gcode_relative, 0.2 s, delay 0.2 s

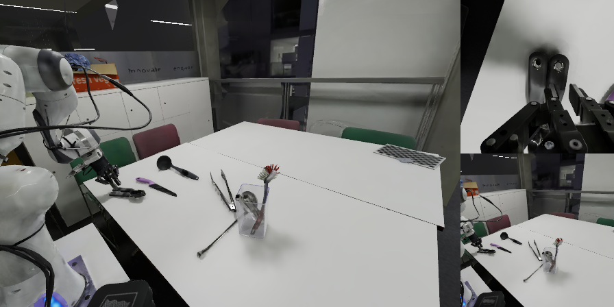R 320 461 48, 24 -22 -95, 86 50 9, 21. Camera 107 -586 586, 65 64 -42, 68 -73 -6

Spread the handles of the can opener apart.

G91 G1 X3.3 Y-9.1 Z0.0 A4.2 B0.5 C0.6 S0.2
